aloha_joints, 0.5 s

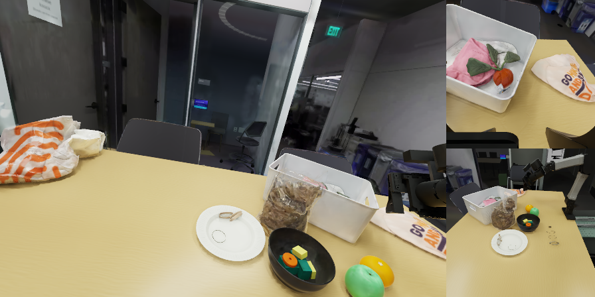R joints -2 79 66 -23 20 1, 383 -69 207, 74 -37 -56, -32 -93 19, 74. Camera 16 508 451, 94 -12 -33, -7 -98 17
[-0.030, 1.386, 1.153, -0.405, 0.353, 0.021, 1.00]

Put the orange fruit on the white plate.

[-0.249, 1.216, 0.837, -0.477, -0.315, -0.370, 1.00]
